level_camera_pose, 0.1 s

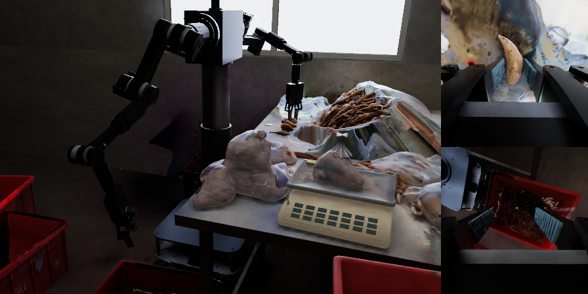R -312 769 1180, 21 96 19, 5 19 -98, 68. L 417 613 2158, 0 100 1, 87 0 49, 33. Base. Camera 641, 0 34 94, 100 0 0
R422692545521596519505519402068 L604653789500600501587500549033 B500500500

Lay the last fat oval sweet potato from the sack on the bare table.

R422692545521596519505519402070 L604653789500600501587500549049
